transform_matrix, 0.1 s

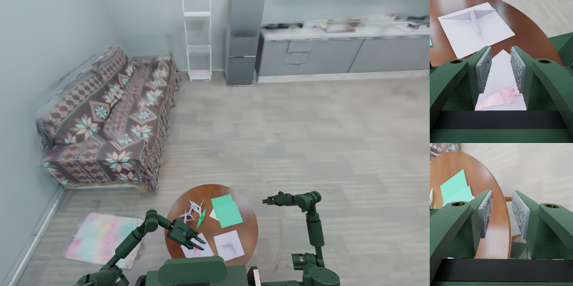R 513 -407 127, 37 44 -82, -8 -86 -50, 25. L 299 2 81, -25 -71 -66, -95 31 4, 25. Camera -62 -45 1274, 69 -4 -72, -6 -100 0
right matrix: 0.926 -0.077 0.369 0.513 -0.247 -0.864 0.438 -0.407 0.285 -0.497 -0.820 0.127; gripper: 0.025
left matrix: -0.176 -0.951 -0.254 0.299 -0.639 0.307 -0.705 0.002 0.749 0.039 -0.662 0.081; gripper: 0.025

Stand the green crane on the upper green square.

right matrix: 0.926 -0.078 0.369 0.513 -0.247 -0.865 0.438 -0.407 0.285 -0.496 -0.820 0.127; gripper: 0.026
left matrix: -0.205 -0.926 -0.317 0.320 -0.650 0.371 -0.664 -0.004 0.732 0.070 -0.677 0.076; gripper: 0.026
